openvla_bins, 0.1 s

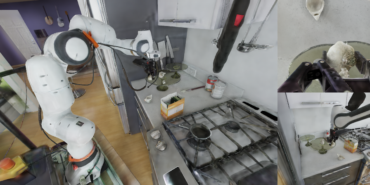R 99 -119 903, 19 76 61, -56 -43 71, 49. Camera 589, -10 -82 -56

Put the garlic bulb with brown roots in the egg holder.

127 145 130 128 128 128 26
